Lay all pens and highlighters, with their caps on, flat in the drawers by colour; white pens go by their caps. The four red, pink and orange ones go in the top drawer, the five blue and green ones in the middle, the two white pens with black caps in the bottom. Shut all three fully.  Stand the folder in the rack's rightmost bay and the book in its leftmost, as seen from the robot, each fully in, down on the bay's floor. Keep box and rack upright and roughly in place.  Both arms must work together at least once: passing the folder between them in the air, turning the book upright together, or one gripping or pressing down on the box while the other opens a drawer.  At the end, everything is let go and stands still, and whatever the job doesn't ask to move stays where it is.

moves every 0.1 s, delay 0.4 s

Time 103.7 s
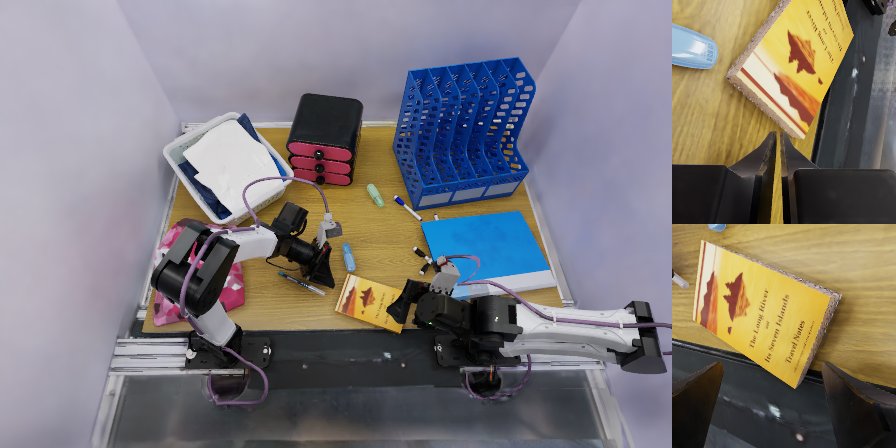C561 R536724316458571557587549504081 L495728334584550478522433429003

hold
R492506504501499502500 L506508503502499499500
R482513506502498505500 L512517506504498498500
R483519506501499504500 L513522505503498498500
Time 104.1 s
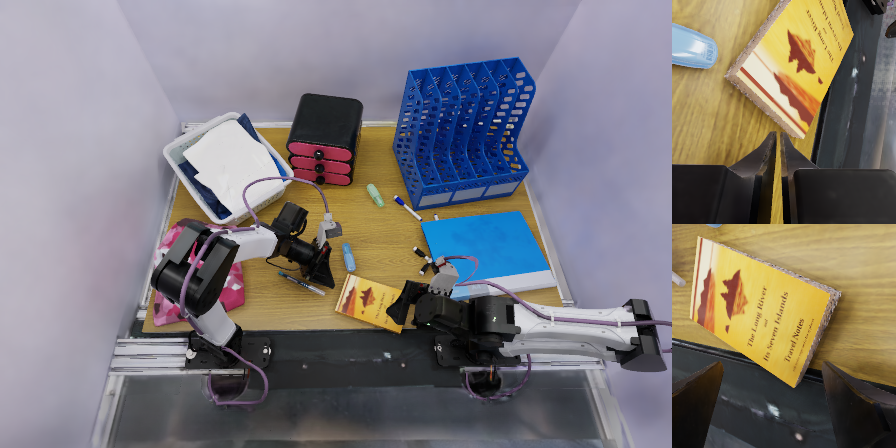C561 R535724316458571556587549504081 L495728334583550477522432429003

R486519505501498502500 L513525503500498499500
R485507505501498503500 L514516501
R483500505500498503500 L516507499499499499500
R483494504500498504500 L516500499
R483492503500499505500 L515498498499501498500
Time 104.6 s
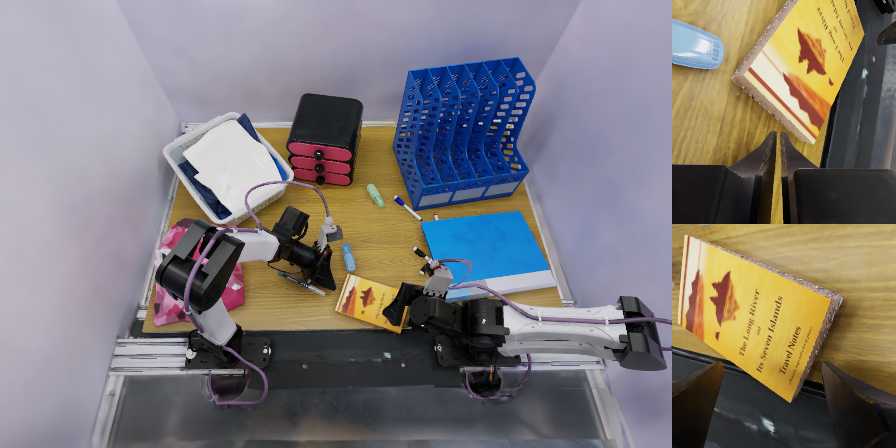C561 R534730317459571557588548504081 L496733334584550479522434429003

R486484502500498505500 L511499499
R488478502500499505500 L508499500
R487469503501498503500 L508499500
R486461503502498503500 L507499500
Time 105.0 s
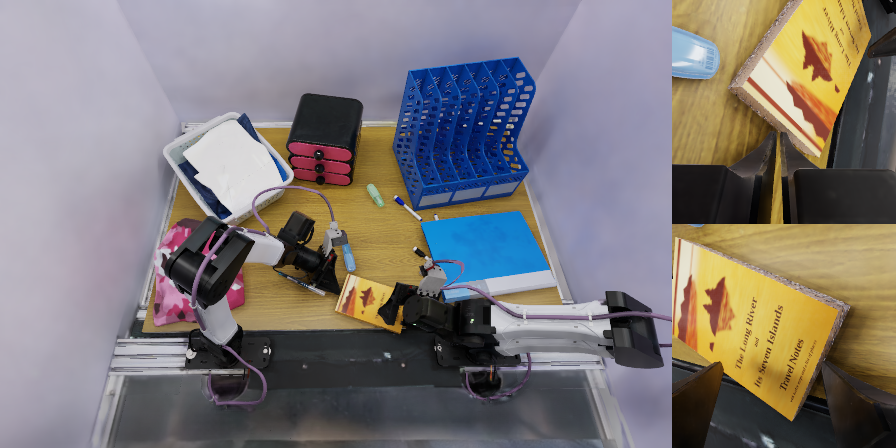C561 R531733318460571558588547503081 L499736332584550478521433429003

R483454504504497501500 L505500500
R481450505506497499500 L504500500
R476447506509495496500 L502500501
R471446507511494495500 L501500501
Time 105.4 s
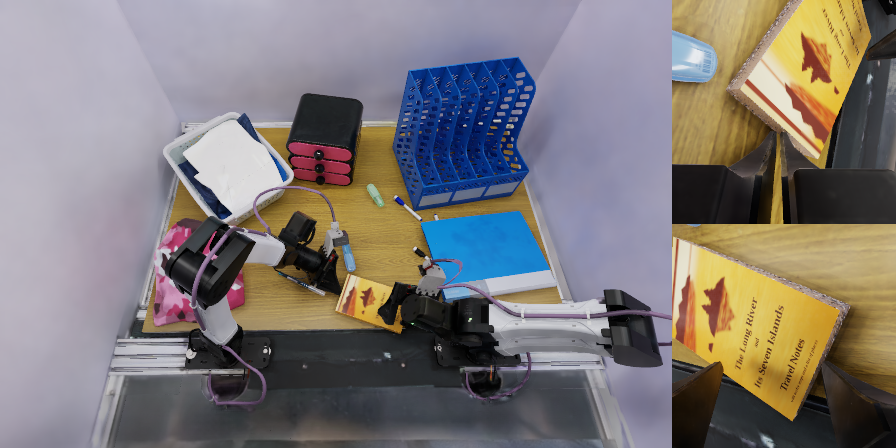C561 R532732319462572557589545503081 L499736332584550478522433429003

R465447507513491493500 L499500501500502497500
R460447508513489493500 L498500501499502497500
R455449508514486492495 L497499501499502497500
R452452508513485492494 L498498500499502497500
